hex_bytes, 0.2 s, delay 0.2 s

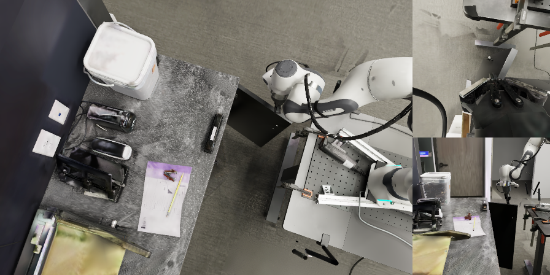R 313 1270 373, 15 99 -8, -19 -5 -98, 0. Camera 1235, 0 98 18, 100 0 0

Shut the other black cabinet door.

7A58E47FD804775807FFF
